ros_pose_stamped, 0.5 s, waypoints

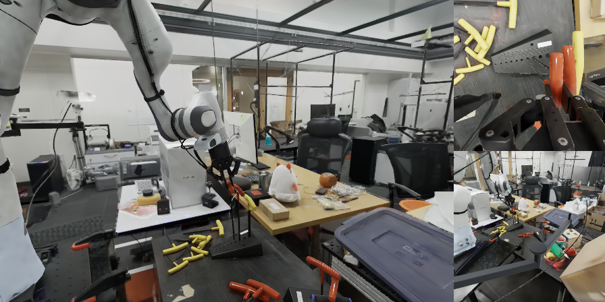R 614 62 284, 26 -6 -97, 88 -41 26, 17. Camera 162 -579 570, 56 81 -20, 82 -57 -2
pose: {position: {x: 0.6139, y: 0.0621, z: 0.2838}, orientation: {x: 0.834, y: 0.535, z: 0.093, w: 0.094}}
gripper: {position: 0.0166}

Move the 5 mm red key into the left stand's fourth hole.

pose: {position: {x: 0.6178, y: 0.0598, z: 0.2757}, orientation: {x: 0.833, y: 0.538, z: 0.087, w: 0.098}}
gripper: {position: 0.0003}
